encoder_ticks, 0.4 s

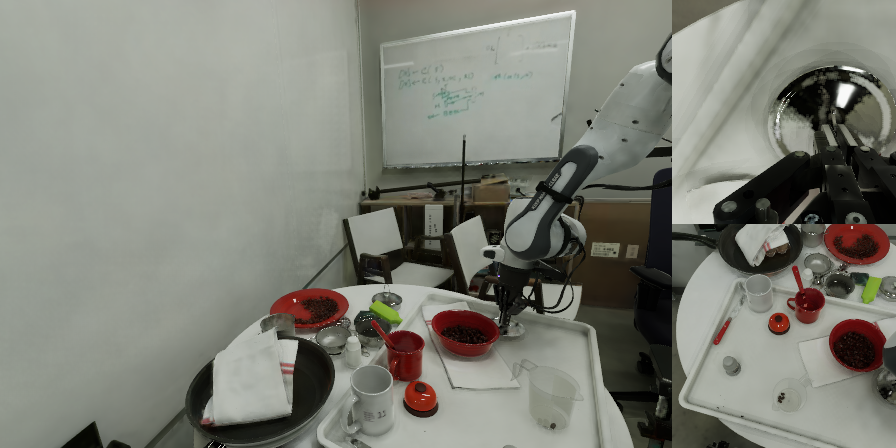R joints -51 42 14 -119 -5 160 -71, 478 -322 36, 10 9 -99, -58 81 1, 3. Camera 397 580 546, 55 -80 -25, -83 -55 -6
1468,2522,2205,697,1992,3872,1240,3

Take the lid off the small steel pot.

1473,2545,2202,713,1985,3883,1229,0
